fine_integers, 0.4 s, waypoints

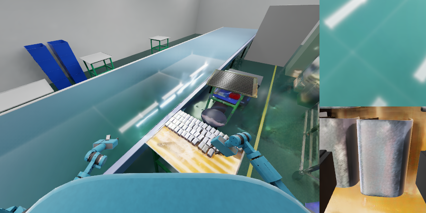R 448 -397 65, 20 23 -95, -65 -70 -31, 49. L 534 417 96, 74 1 -68, 1 -100 0, 72. Base. Camera 58 0 905, 73 2 -68, 0 -100 -3
44766,-39674,6476,-26486,10351,-1554,4941,53436,41739,9597,-28719,-226,-12649,7200,0,0,0

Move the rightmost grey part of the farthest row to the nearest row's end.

45500,-41238,11299,-26455,10375,-1663,4786,53438,41754,9602,-28704,-228,-12637,7200,0,0,0
